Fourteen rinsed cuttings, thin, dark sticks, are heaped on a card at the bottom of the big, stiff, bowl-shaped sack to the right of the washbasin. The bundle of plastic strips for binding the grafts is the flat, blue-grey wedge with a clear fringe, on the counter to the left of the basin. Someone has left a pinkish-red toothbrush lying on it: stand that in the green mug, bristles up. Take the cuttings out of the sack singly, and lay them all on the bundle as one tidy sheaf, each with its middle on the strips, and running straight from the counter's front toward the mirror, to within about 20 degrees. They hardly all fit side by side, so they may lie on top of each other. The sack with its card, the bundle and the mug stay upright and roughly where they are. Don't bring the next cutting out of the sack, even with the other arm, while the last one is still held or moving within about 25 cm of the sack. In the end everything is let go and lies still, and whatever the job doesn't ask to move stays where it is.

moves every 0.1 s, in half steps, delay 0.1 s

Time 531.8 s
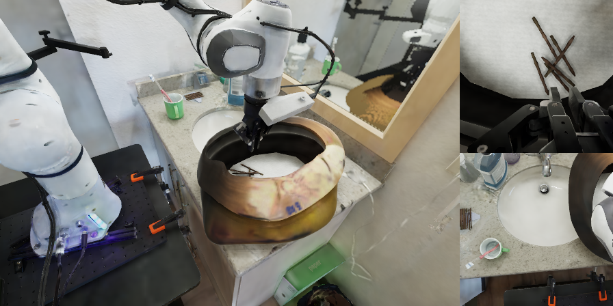C543 R521609370500600498418499442016e423484340

R501498504
R501498504
R501498504
hold
hold
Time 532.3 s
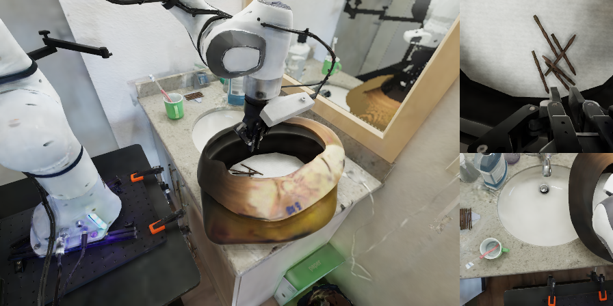C543 R521609371500600500419500441016e424484339

hold
hold
hold
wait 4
R502514498500486500500
R505526495500470500500
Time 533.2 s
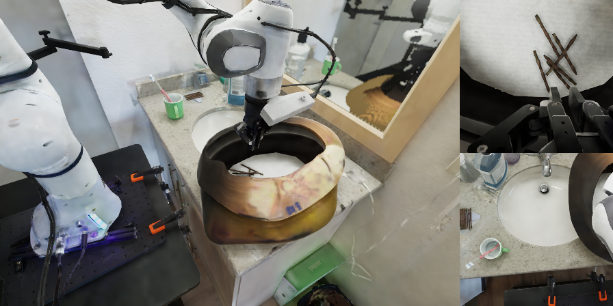C543 R522609371500600500420500441016e424484340

R509536494500458500500
R513544493500452500500
R515546493500448498500
R516548491502448498500
R518548490502446498500
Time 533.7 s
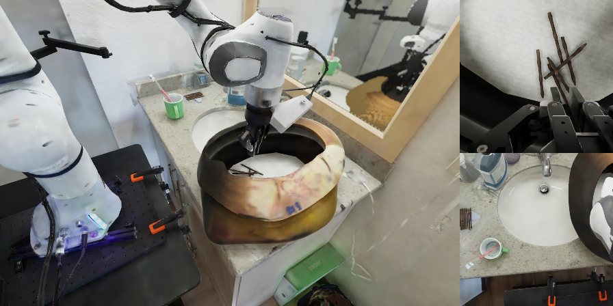C543 R522615370499600499438499422016e428485342

R518550488502446498500
R516558491502458498500
R515560493502472498500
R513556493500482498500
R511550494499488496500
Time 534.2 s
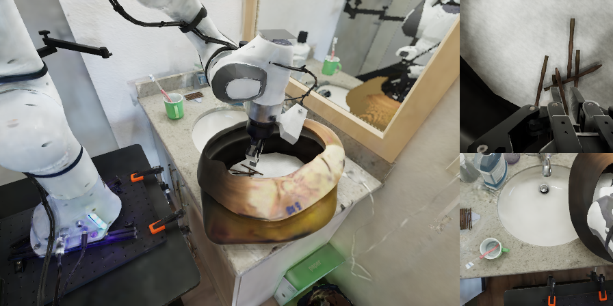C543 R524625369499600500461500408016e434487346

R511534496499492496500
R508526498501494496500
R506520499
R504518499
R504518499
